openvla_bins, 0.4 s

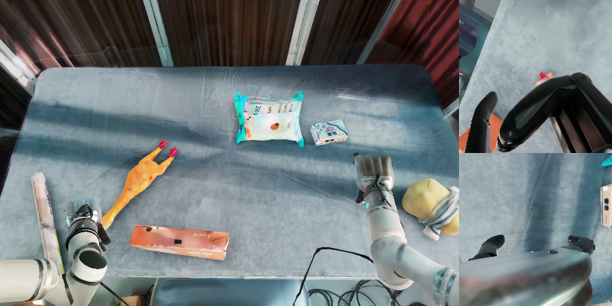R 339 75 794, 4 39 92, 10 -92 39, 98, tips -1 72 137, -7 157 143, -16 79 91, -33 80 77, -49 79 65. L -351 199 819, 11 57 82, -52 -67 54, 98, tips -9 70 143, -4 155 150, 11 78 90, 26 80 78, 42 87 67. Camera 863, -3 -46 -88

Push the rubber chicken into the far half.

128 128 128 128 128 128 253 128 128 128 128 128 128 128 128 128 128 128 128 128 128 128 111 161 114 132 152 178 255 128 128 128 128 128 128 128 128 128 128 128 128 128 128 128
